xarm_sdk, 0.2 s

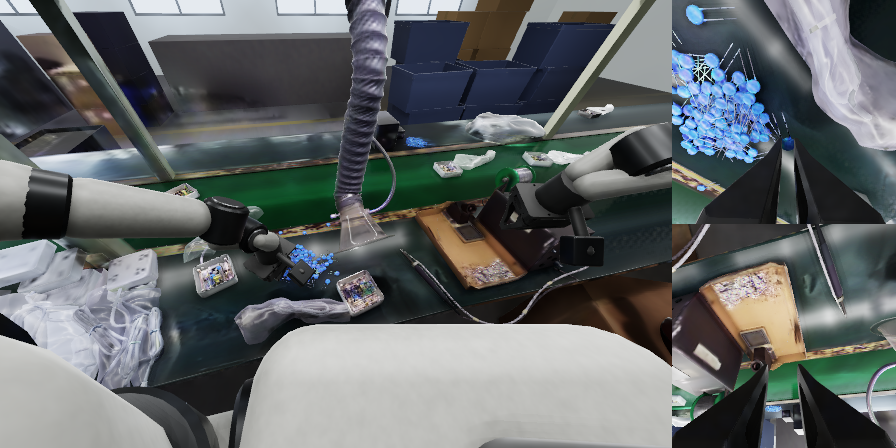R 353 -296 226, 29 0 -96, 2 100 0, 26. L 337 202 55, 0 0 -100, -84 54 0, 10. Base. Camera 63 60 529, 69 -1 -72, 0 -100 1
right.set_servo_cartesian([353.1, -295.8, 225.8, 179.9, 17.1, 178.8])
right.set_gripper_position(248)
left.set_servo_cartesian([337.2, 202.0, 54.5, 179.8, -0.1, -122.7])
left.set_gripper_position(96)
base.move(0.0, 0.0, 0.0)

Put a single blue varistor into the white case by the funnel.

right.set_servo_cartesian([353.1, -295.9, 225.8, 179.8, 17.1, 178.7])
right.set_gripper_position(246)
left.set_servo_cartesian([327.7, 175.6, 63.2, 180.2, 0.5, -134.4])
left.set_gripper_position(39)
